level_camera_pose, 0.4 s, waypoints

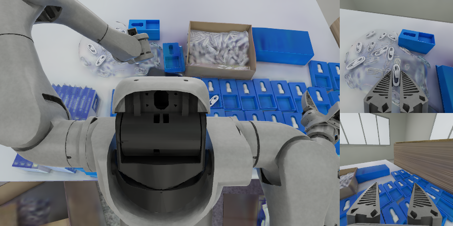R 565 651 367, 54 38 75, 81 0 -58, 119. L -160 790 696, -21 79 57, 94 0 34, 26. Camera 810, 1 90 44, 100 -1 0
R641663342554538575581500442119 L460698424479579557594500534026

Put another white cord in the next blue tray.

L463686420479579558594500534019
